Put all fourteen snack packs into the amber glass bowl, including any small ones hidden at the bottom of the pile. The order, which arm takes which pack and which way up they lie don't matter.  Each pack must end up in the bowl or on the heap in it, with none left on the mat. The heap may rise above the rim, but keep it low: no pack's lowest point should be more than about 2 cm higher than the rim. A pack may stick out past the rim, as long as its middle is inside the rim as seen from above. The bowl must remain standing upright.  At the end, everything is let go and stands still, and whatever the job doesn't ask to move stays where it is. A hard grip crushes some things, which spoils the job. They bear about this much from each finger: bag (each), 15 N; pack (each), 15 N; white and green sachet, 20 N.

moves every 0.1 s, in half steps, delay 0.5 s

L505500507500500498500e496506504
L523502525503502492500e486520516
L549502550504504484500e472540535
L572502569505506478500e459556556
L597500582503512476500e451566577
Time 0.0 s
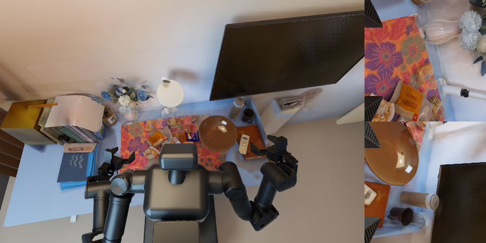C562 R604755357470558576593498538108e587770259 L407795356523559578596499472108e411750224

L617502582499518476500e442568598
L630500578496524479500e436564615
L635506564491528489500e435552627
L630514545486532498500e433536639
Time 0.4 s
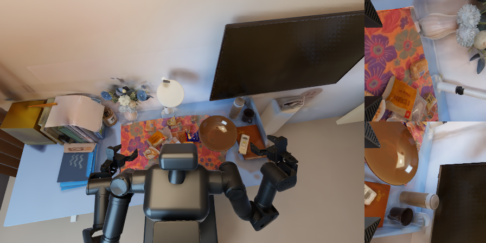C562 R604755357470558576593498538108e587770259 L414795363528555578595492471108e408754230

L614522525485534510500e435516641
L581534510483532522500e438496636
L549542496482530530500e443480626
L513546489484526536500e449466613
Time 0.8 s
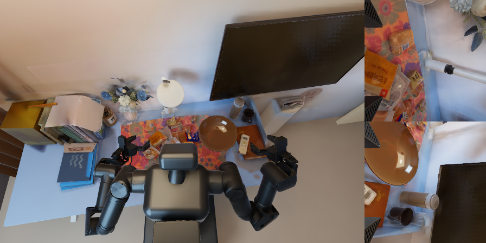C562 R604755357470558576593498538108e587770259 L437796378546552572589478460108e396766249

L481546488487520539500e455456595
L461540489489514539500e461452576
L451534490492510535500e469456559
L454522497495508528500e479466542
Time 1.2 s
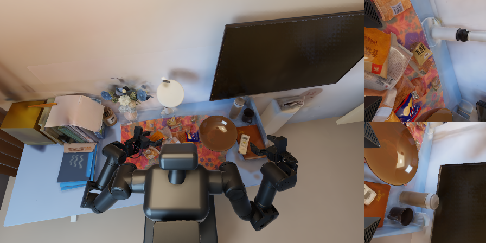C562 R604755357470558576593498538108e587770259 L457802381554565554580479444108e383769275

L470514497496504516500e487478525
L486504500497502506500e495490509
L496502500
hold
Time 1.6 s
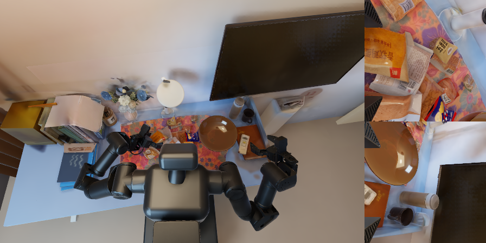C562 R604755357470558576593498538108e587770259 L453811379541582541576494435108e374761293

hold
hold
hold
hold
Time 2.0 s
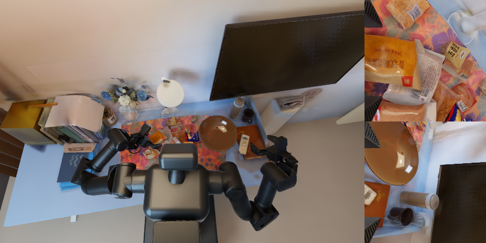C562 R604755357470558576593498538108e587770259 L448813378534586538574500433108e372757298

hold
L500508500
L502516502
L504520500
L504522500e489482505
L504522500e487480505
L500522500
L504522500
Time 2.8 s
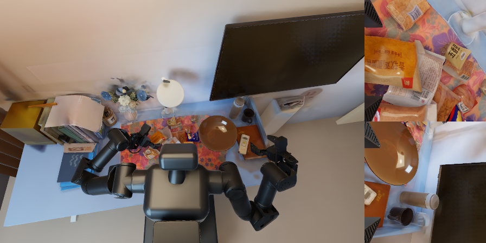C562 R604755357470558576593498538108e587770259 L448814379533586538574500433108e372757298

L505522505
L508524503
L506524503
L504514500500500500495
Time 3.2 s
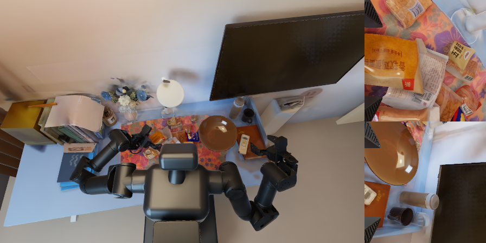C562 R604755357470558576593498538108e587770259 L448818379534586537574500433108e371755299

L502504500500500500495
L502498500500500500495
L502500500500500500494
L502500500500500498494
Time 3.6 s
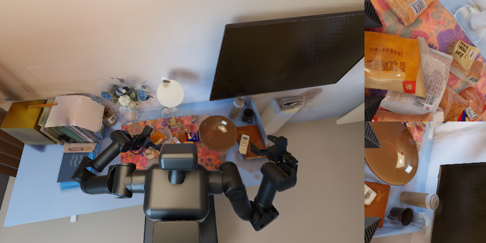C562 R604755357470558576593498538108e587770259 L449823380533587538574500433108e372756299

L502500500500500498494
L498500498500500500494
L498500500500500500494
L500500498500500500494
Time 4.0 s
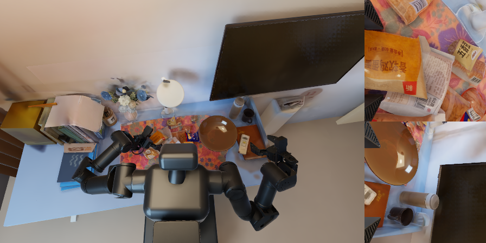C562 R604755357470558576593498538108e587770259 L449824380533587538574500433103e372757299

L500500498500500500495
L500500498500500500495
L500488502500500500507
L500478504
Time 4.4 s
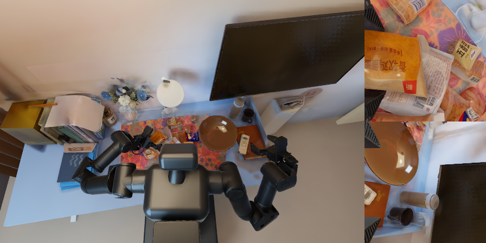C562 R604755357470558576593498538108e587770259 L449824380534586538575500433098e372757299

L498452514
L498434520e493480527
L521424510509498493500e491482511
L541426495514494487500
L559428479514494484500
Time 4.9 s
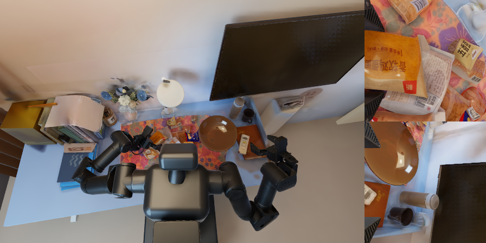C562 R604755357470558576593498538108e587770259 L449823380533587537575500433098e372756299

L559428481514492484500
L559428481514492484500
L559428479514494482500e506512481
L538456486509498489500e501504488
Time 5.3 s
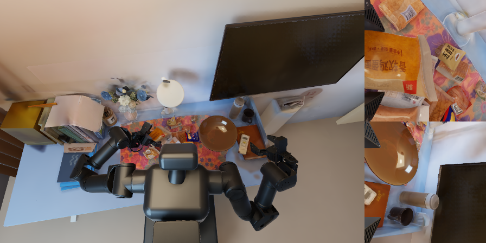C562 R604755357470558576593498538108e587770259 L451811381535585540576499435098e371754301

L513484493
hold
hold
hold
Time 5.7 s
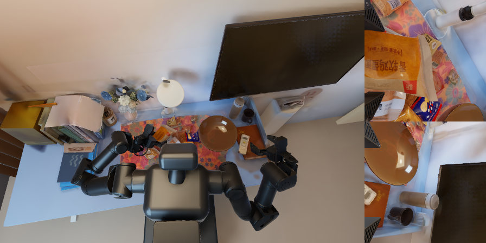C562 R604755357470558576593498538108e587770259 L463797377542576550579496439098e372757297

hold
hold
hold
hold
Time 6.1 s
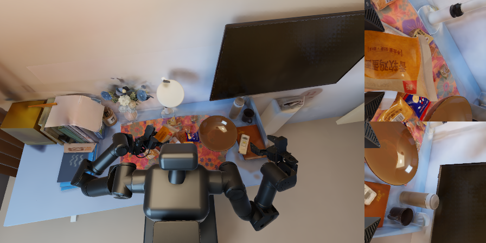C562 R604755357470558576593498538108e587770259 L466794375544574552579496439098e372758296

hold
L504502504498498498500e504504502
L516502514497498494500e513516512
L537506526495498487500e527530523
L560508537494498481500e542540537
L583508544490500479500e556546555
L609506547488504479500e570546573
L636502546490510479500e582538588
L659498535492516483500e593526599
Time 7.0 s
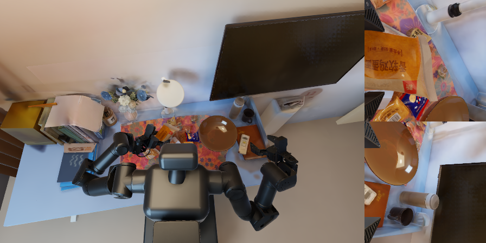C562 R604755357470558576593498538108e587770259 L468793377546573551579493440098e374760298

L677496521495522489500e602510609
L686494508498526496500e610492613
L682496493502530504500e614472612
L671500484507532511500e614454606
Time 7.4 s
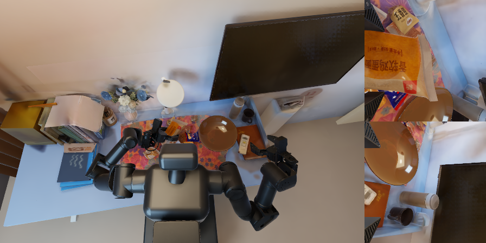C562 R604755357470558576593498538108e587770259 L487794386557568546576478440098e386768309

L651508481514530518500e610440593
L625518480519526524500e601430580
L596522485521524527500e593426565
L571524498523520527500e579430547
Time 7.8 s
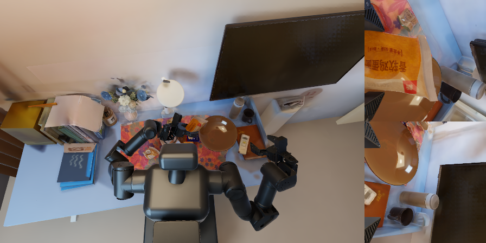C562 R604755357470558576593498538108e587770259 L522793389567565535565471429098e407769330

L547520508522514523500e565440534
L531516510516510518500e546454521
L515512510511506511500e527472511
L505506505505502505500e511488505
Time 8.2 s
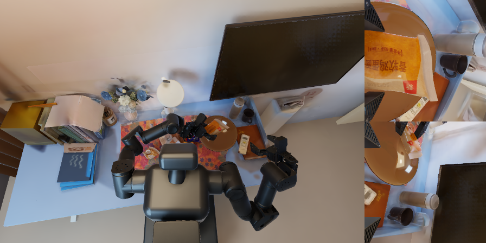C562 R604755357470558576593498538108e587770259 L551794385565571528552486416098e428758348

L500504500
hold
hold
hold
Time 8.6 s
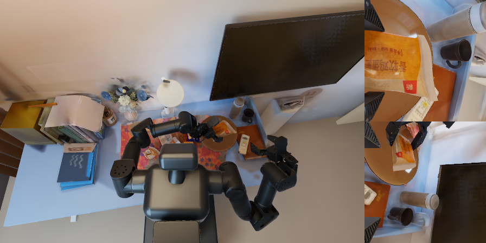C562 R604755357470558576593498538108e587770259 L560797386558575531544503410098e440747355

L502512500
L500524500
L500532500
L498532498
L498532500
L498532498
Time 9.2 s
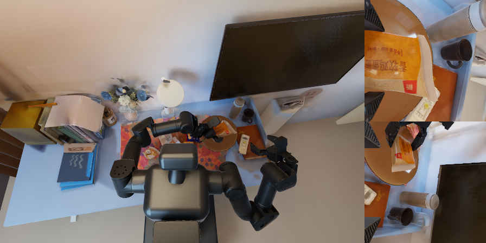C562 R604755357470558576593498538108e587770259 L560798386557575532544506410098e441746355

L496532500e498500500
L496532500e498498502
L496532504
L498532502
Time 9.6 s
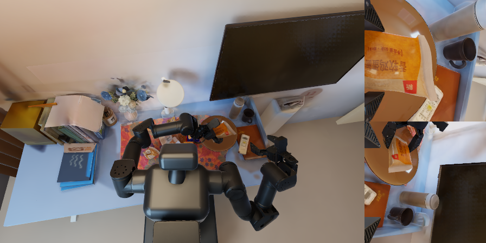C562 R604755357470558576593498538108e587770259 L561803386557575532543506410098e441748354

L498532500
L498532496
L500530498
L500532498
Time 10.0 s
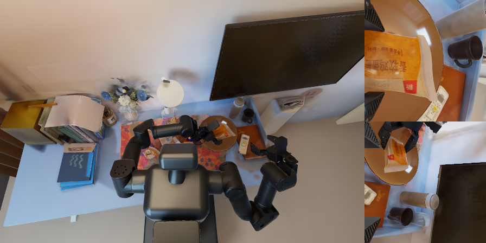C562 R604755357470558576593498538108e587770259 L561808386557575532543505410098e441749354

L500532498
L500532496
L500518496498500500514
L500506496498500500510
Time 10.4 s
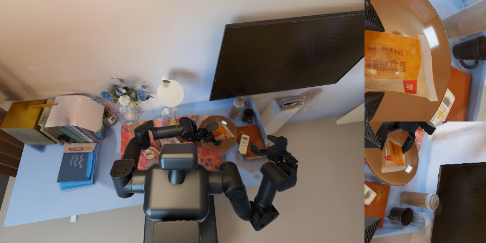C562 R604755357470558576593498538108e587770259 L560814386557575533544506410098e441750353

L500496500500500500508
L500490500500500500505
L500456500
L500424500
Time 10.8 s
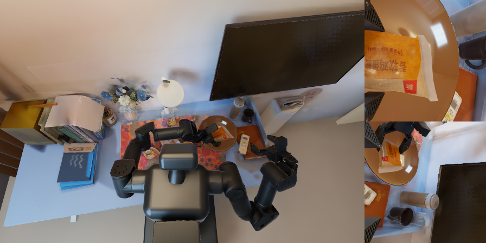C562 R604755357470558576593498538108e587770259 L560819386557575532544506410098e441752352

L474408495496502502495
L446412484491504505495
L431416486489502505495
L436412482490504503494
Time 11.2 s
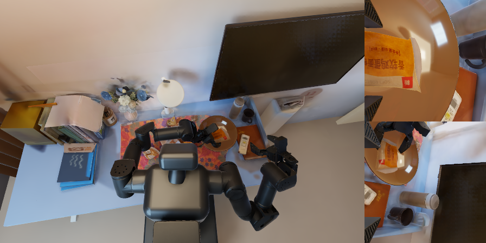C562 R604755357470558576593498538108e587770259 L560818386557576532544505410107e441751352

L433414484489504505494e447442520
L433414484489504505494e450436518
L460448497496502504495
L487482505
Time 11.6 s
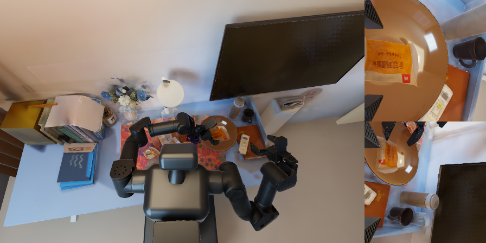C562 R604755357470558576593498538108e587770259 L553802383555579527542501409104e435745356

hold
hold
hold
L484510500502500504500e490496501
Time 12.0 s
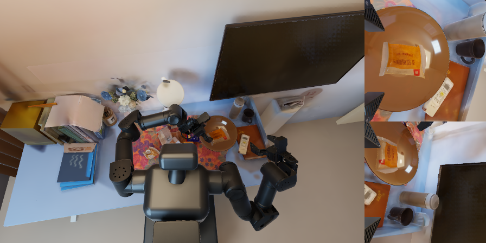C562 R604755357470558576593498538108e587770259 L541786379554582519540494409098e426736359

L439530505502500514500e466482500
L374554509503498527500e432464498
L314570510504496539500e402446491
L269574499499494546500e386432477
L243566478492490547500e376428461
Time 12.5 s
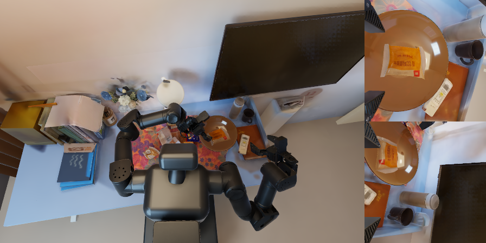C562 R604755357470558576593498538108e587770259 L539785379553583519540495409096e424734359

L237552455487486543500e372430443
L257536425480484536500e380438428
L296522406477482525500e394452421
L344510401478482518500e415466422
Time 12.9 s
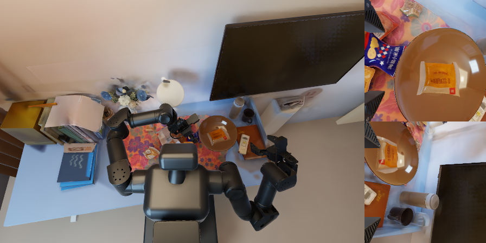C562 R604755357470558576593498538108e587770259 L511796380535592520542504409096e410726357

L396504411481486510500e439480436
L442502443487492505500e464490460
L479500475496496502500e486496482
L497500494
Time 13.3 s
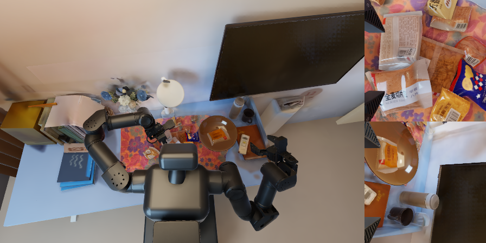C562 R604755357470558576593498538108e587770259 L461806370506599511550506414096e386714347

hold
hold
hold
L498510498500500500495
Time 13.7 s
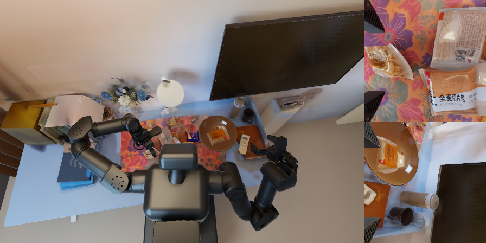C562 R604755357470558576593498538108e587770259 L442807355499600500557500418096e375710336

L498522498500500500495
L499528494498500500495
L499530494498500500494
L496530496498500500494
L496528496498500500495
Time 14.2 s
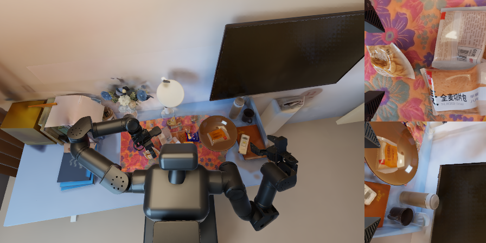C562 R604755357470558576593498538108e587770259 L442807355499600500557501418096e374710335

L498528496
L498528496
L498528496498500500495
L500528498498500500495
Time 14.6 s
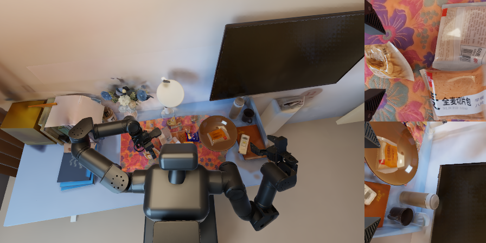C562 R604755357470558576593498538108e587770259 L442812355499600500557501418090e374712335

L500528498500500500495
L500526498500500500494
L500516496498500500494
L500506498498500500494
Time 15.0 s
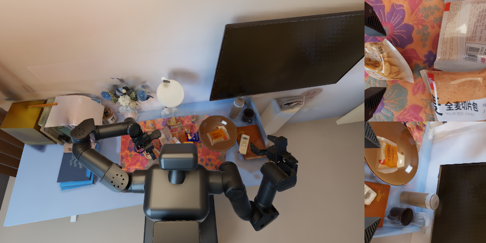C562 R604755357470558576593498538108e587770259 L441818354499600500557500418086e375715335

L500502500500500500494
L500502500500500500494
L500502500500500500494
L500502500500500500494
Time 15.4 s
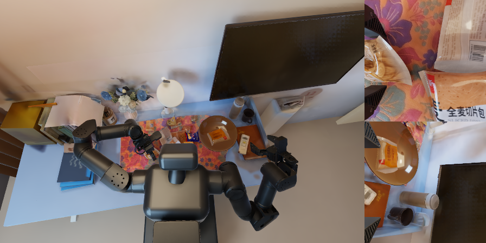C562 R604755357470558576593498538108e587770259 L441822354499600500557500418080e375717336

L500500500500500500494
L500500500500500500494
L500500500500500500494
L500500500500500500494
